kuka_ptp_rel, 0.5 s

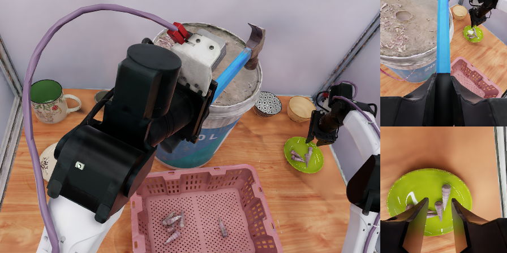R joints -14 138 125 -56 6 5, 503 -445 58, 31 -19 -93, -35 -93 7, 33. L joints -30 91 132 -60 13 -1, 311 78 480, 68 -66 -32, -67 -73 10, 21. Camera 6 193 867, 56 -19 -81, -10 -98 16

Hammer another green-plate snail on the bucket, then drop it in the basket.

R: PTP_REL {A1 0.07, A2 -0.07, A3 -0.88, A4 0.91, A5 -0.12, A6 0.29}
R: GRIP(33.7)
L: PTP_REL {A1 0.00, A2 0.00, A3 0.00, A4 -0.06, A5 0.00, A6 0.00}
L: GRIP(0.0)
